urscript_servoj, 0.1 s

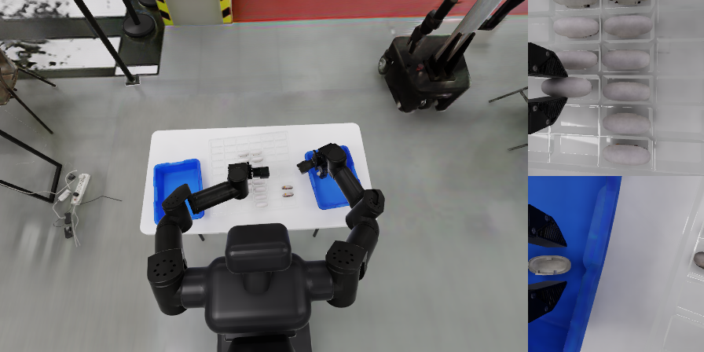R joints -52 -36 59 -57 37 -5 74, 521 -335 41, 3 -10 -99, 93 37 -1, 40. L joints -58 17 -83 -85 -18 71 -72, 447 63 62, 1 1 -100, -100 -6 -1, 22. Camera 6 -22 1328, 37 -2 -93, -5 -100 0
servoj([-0.9089, -0.6306, 1.0226, -0.9898, 0.6527, -0.0806, 1.2841]) # right
rq_move(157) # right
servoj([-1.0103, 0.3035, -1.4400, -1.4824, -0.3141, 1.2387, -1.2511]) # left
rq_move(200) # left

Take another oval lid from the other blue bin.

servoj([-0.9104, -0.6125, 1.0304, -0.9481, 0.6571, -0.0938, 1.2597]) # right
rq_move(155) # right
servoj([-0.9918, 0.2959, -1.4312, -1.4550, -0.3097, 1.2174, -1.2343]) # left
rq_move(255) # left
